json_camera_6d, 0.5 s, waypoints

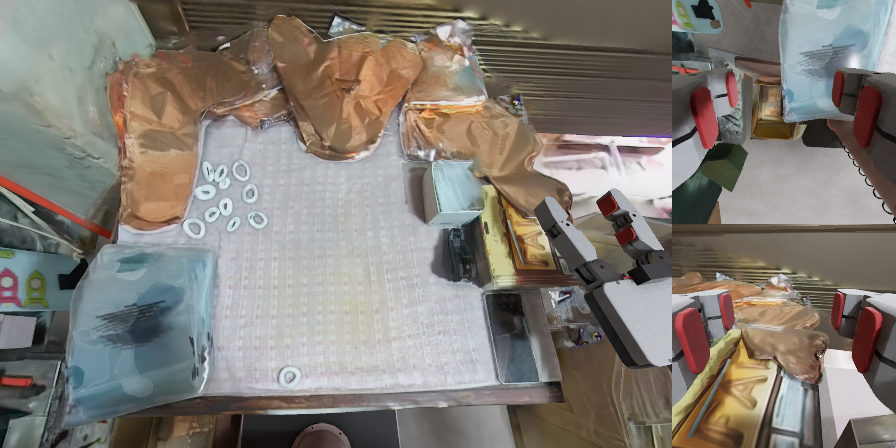R 427 -39 546, -16 -84 52, 99 -11 12, 106. L -446 139 374, -5 34 94, 100 -6 7, 106. Camera 623, 5 -36 -93
{"right": {"position": [0.427, -0.039, 0.546], "rotation": [0.045, -0.529, -0.847, 0.986, -0.110, 0.122], "gripper": 0.106}, "left": {"position": [-0.446, 0.139, 0.374], "rotation": [-0.079, -0.938, 0.336, 0.996, -0.058, 0.072], "gripper": 0.106}}

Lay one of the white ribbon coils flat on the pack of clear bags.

{"right": {"position": [0.428, -0.040, 0.544], "rotation": [0.051, -0.533, -0.844, 0.985, -0.111, 0.129], "gripper": 0.106}, "left": {"position": [-0.410, 0.060, 0.426], "rotation": [-0.033, -0.991, 0.132, 0.997, -0.024, 0.073], "gripper": 0.106}}
